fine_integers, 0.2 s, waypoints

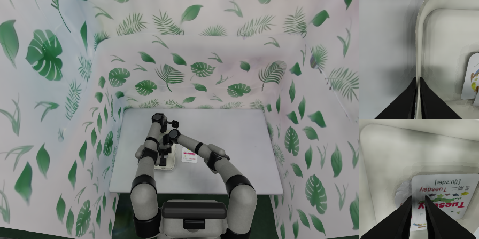R 424 162 26, 1 10 -100, -5 99 10, 20. L 587 171 25, -6 0 -100, -100 7 6, 6. Camera -107 26 1242, 54 2 -84, 1 -100 -2
42440,16235,2593,-789,31266,1514,1953,58699,17050,2537,21206,-22653,-648,566

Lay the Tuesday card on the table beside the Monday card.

41876,16935,3019,-750,31341,1655,1954,58774,16904,2630,21178,-22677,-474,0
